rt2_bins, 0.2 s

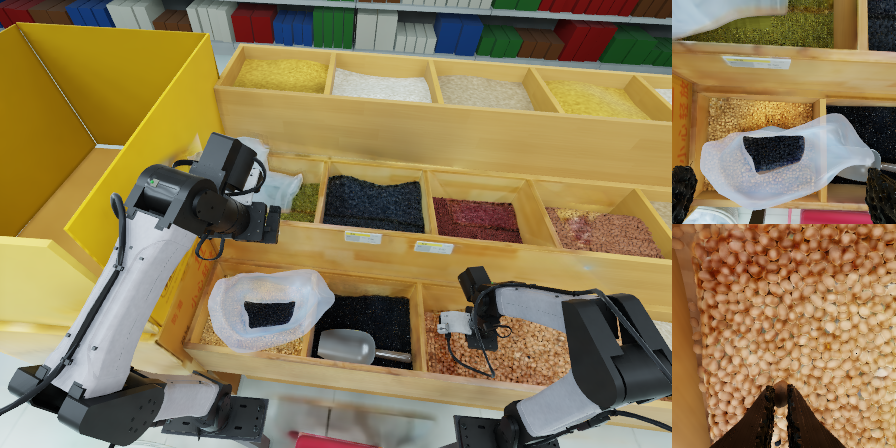R 224 -301 167, 1 -22 -97, 99 -11 4, 10. L 275 246 510, 51 -3 -86, -2 -100 3, 94. Camera -97 65 997, 63 3 -78, 7 -100 2

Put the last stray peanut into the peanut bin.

0 123 99 110 127 132 124 236 128 128 128 128 128 128 0
